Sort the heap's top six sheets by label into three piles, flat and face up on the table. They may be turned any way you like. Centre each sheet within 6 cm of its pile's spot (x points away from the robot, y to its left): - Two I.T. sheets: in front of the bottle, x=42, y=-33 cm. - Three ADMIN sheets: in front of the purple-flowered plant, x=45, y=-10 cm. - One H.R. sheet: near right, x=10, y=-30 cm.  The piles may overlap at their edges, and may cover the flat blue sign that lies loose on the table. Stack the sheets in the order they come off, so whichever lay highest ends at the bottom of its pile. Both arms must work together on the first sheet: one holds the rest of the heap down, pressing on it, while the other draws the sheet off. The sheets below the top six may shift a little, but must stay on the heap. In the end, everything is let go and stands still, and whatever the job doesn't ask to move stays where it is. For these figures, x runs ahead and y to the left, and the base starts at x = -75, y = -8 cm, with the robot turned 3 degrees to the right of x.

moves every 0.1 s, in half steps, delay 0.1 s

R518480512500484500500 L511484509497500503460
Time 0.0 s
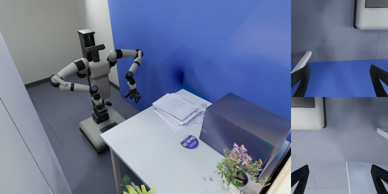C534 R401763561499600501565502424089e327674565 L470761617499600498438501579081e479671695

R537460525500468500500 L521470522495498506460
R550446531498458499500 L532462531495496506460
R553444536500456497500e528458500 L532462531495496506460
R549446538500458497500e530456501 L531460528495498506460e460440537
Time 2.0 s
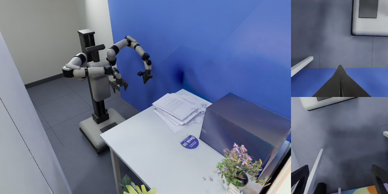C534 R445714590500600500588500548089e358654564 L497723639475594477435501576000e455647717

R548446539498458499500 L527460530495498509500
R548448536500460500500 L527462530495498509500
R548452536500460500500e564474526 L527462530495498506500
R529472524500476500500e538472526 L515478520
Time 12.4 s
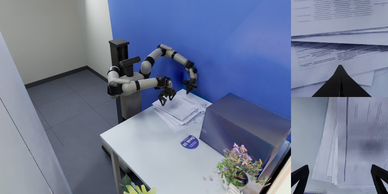C534 R538702526500600499568501573089e454649497 L586714574470591472433501574000e535646647

B520504500
B514503500
B509502500
hold
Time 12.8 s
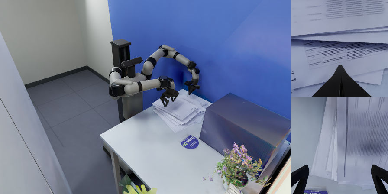C534 R541702524500600499568501573089e456649495 L589714571470591472433501574000e538646645

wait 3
L500506500
L500510500
L498510499
L498514499499500502500
L498514499
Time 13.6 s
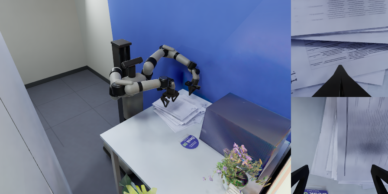C534 R541702524500600499568501573089e457649494 L588715571470591472433501574000e538646644

L501512498
L501510498
L501512498
L500516500
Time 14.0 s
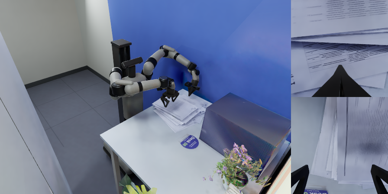C534 R541702524500600499568501573089e457649494 L588717571469591471433501575000e539646644

L501516498
L501516498
L501512498499500502500
L502512501
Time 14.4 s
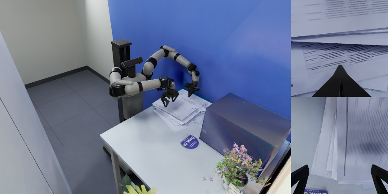C534 R541702524500600499568501573089e457649494 L588719570469591471434501575000e539647644

L502512501
L501514498
L501514498
L501516498
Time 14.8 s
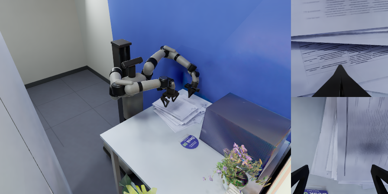C534 R541702524500600499568501573089e457649494 L588721570468590471433500575000e540647643

L503512500
L502512501
L503512503
L503516503
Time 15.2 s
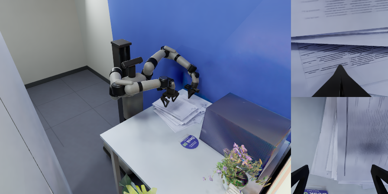C534 R541702524500600499568501573089e457649494 L588722570468590471433500575000e541647643

L504514501
L503514500
L502514501
L502516501
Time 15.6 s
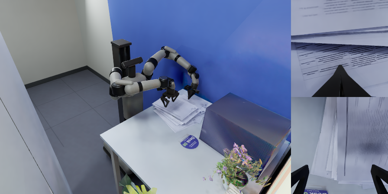C534 R541702524500600499568501573089e457649494 L588724570468590471433500575000e541648643

L502512501
L503512500
L503514503
L503516503
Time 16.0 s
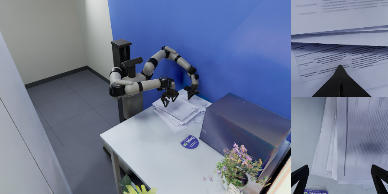C534 R541702524500600499568501573089e457649494 L588726570468590471433500575000e541648642

L503514503
L503512500
L502514501
L502516501
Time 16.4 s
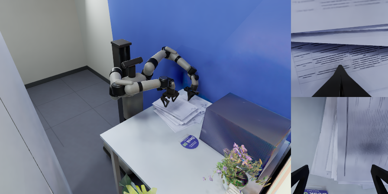C534 R541702524500600499568501573089e457649494 L588728570468590471433501575000e542648642

L503514503
L503516503
L503520503
L500500500
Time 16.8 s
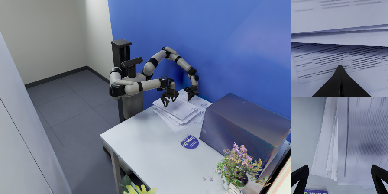C534 R541702524500600499568501573089e457649494 L588728570468590470434501575000e542648642

L500500500
hold
hold
hold
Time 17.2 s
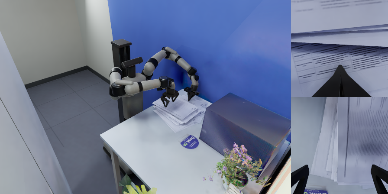C534 R541702524500600499568501573089e457650494 L588728570469590470433501575000e542648642

R500526500500502500460
R498546499500502500460
R497544500502502501474e501488511
R500532503502502501484e502480517
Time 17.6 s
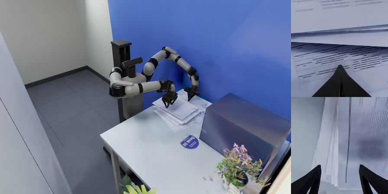C534 R540710524499600500569501572045e457650495 L588728570469590470433501574000e542648642

R504520498498500499493
R505520504500498497495
R500522500
R500518500e504486511
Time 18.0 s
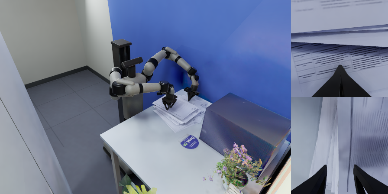C534 R541713523500600500569500572038e457649496 L588728570469590470433501574000e542648642

R500516503e504484514
R503508500
R507502501
R504506501
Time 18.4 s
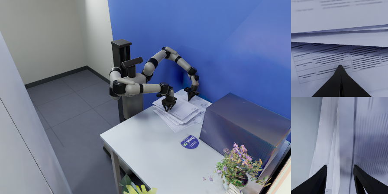C534 R540716524499600500569500572038e458648497 L588728570469590470433501574000e542648642

R503508500
R501510498
R502508501e504492508
R502504501e504492508
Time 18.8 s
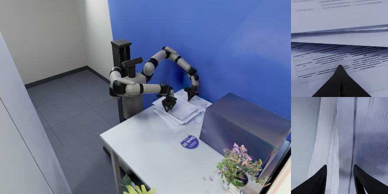C534 R540718524499600500569500572038e458648497 L588728570469590470433501574000e542648642

hold
R503494500
R504496501
R504496501
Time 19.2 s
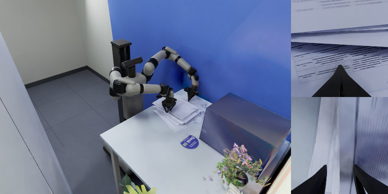C534 R540718524499600500569501572038e458647497 L588728570469590470433501574000e542648642

R502496501
hold
hold
hold
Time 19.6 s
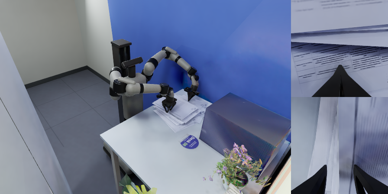C534 R540718524500600500569500572038e458647498 L588728570469590470433501574000e542648642

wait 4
R500490500
R500478500
R501480498
R502490494
R499504492
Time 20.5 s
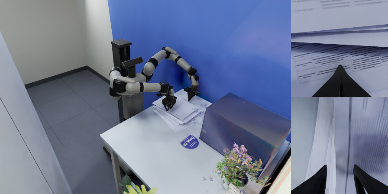C534 R541715525500600501569499573038e458646498 L588728570469590470433501574000e542648642

R498508493
R499512494
R501512496
R499512494
R498510496
R498508496e502496504
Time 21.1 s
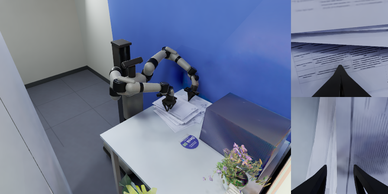C534 R541716525500600500569500573038e458646498 L588728570469590470433501574000e542648642

R498508496e502496504
R499506494
hold
hold
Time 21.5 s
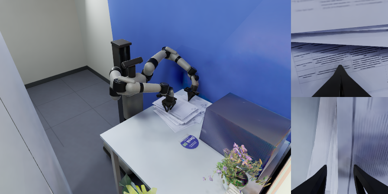C534 R541717524500600500569500572038e459646498 L588728570469590470433501574000e542649642

R500504497
R501504498
R501504498497500500485
R500504500499500502485
R497502500500500500492
hold
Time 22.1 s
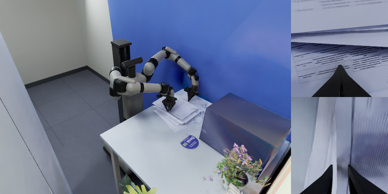C534 R541717524500600500569500573022e459646498 L588728570469590470433501574000e542649642

hold
hold
R500500500500500500478
R500500500500500500478
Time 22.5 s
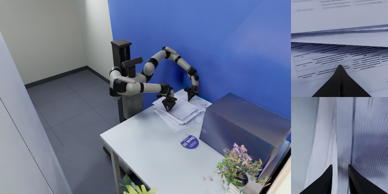C534 R541717524500600500569500573009e459646498 L588728570469590470433501574000e542649642

R500500500500500500491
R500500500500500500493
R500500500500500500493
R500500500500500500493
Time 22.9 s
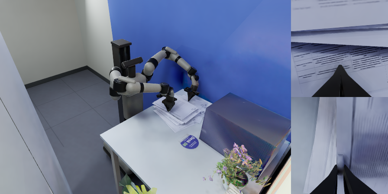C534 R541717524500600500569500573008e458645499 L588728570469590470433501574000e542649642

R500478500
R500456500
R501430498501502498493
R504414498502502494493
R504410493510506488493
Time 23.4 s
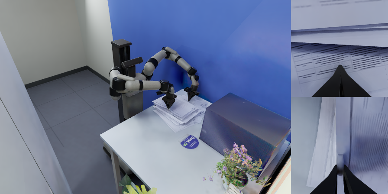C534 R541705525502600502570497571008e455642500 L588728570469590470433501574000e542649642

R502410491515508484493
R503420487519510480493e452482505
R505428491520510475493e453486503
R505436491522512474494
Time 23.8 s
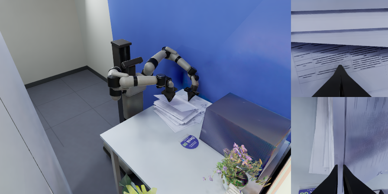C534 R542690522517598514573478564000e447639501 L588728570469590470433501574000e542649642

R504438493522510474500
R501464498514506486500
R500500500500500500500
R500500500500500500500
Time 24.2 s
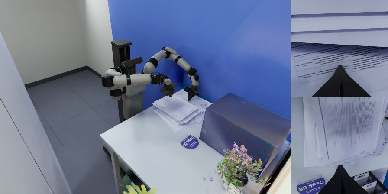C534 R542684521526594520573467560000e442638501 L588728570469590470433501574000e542649642

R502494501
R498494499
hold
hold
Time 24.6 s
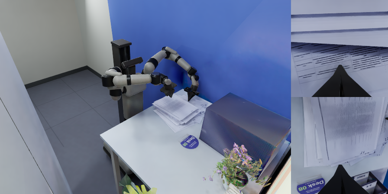C534 R542684521527594519573467560000e443638501 L588728570469590470433501574000e542649642

hold
R496522502491496511514
R490548500481494523509
R489570501476490529519
R491576498476492529510
R497544497486496517507
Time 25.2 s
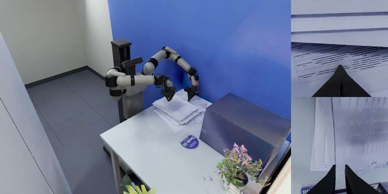C534 R540695521510599508573487567019e448639501 L588728570469590470433501574000e542649642

R498544499490498512513
R497554495490498512512
R494550498491498511507
R498542499495500506508
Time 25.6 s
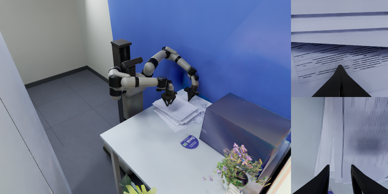C534 R539704522502600502573497569031e453640501 L588728570469590470433501574000e542649642

R501538496497500503508e513502503
R499542502499500504505e513504503
R500530503
R504518501
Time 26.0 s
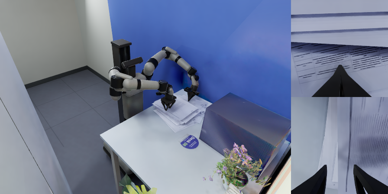C534 R539711521500600500573500568038e455641501 L588728570469590470433501574000e542649642

R503518500
R500520500
R499520502
R500516503
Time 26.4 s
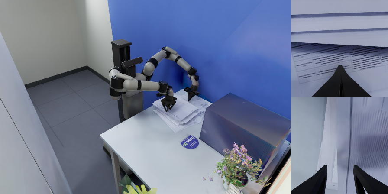C534 R539714520501600500573500568038e455642501 L588728570469590470433501574000e542649642

R500516503
R500516503
R500516503
R499512504
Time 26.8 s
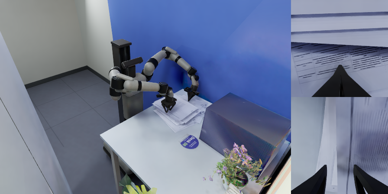C534 R539716520500600500573500568038e456643500 L588728570469590470433501574000e542649642

R500508503
R500504503
R499504502
hold
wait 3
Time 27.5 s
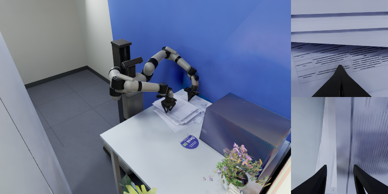C534 R539717520500600500573500568038e456643500 L588728570469590470433501574000e542649642

hold
hold
R502504501
R502506501
R500504500
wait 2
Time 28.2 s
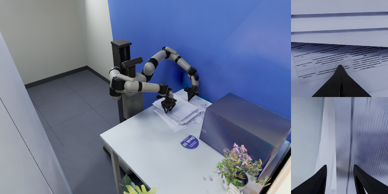C534 R539717521500600500573500568038e456643500 L588728570469590470433501574000e542649642

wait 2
R500500500
R500500500500500500485
R500500500500500500485
R500500500500500500492
hold
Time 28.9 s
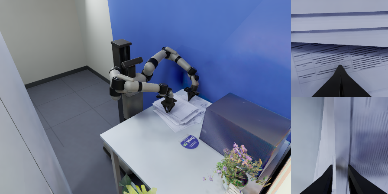C534 R539717521500600500573500568022e456643500 L588728570469590470433501574000e542649642

hold
hold
R500500500500500500478
R500500500500500500478
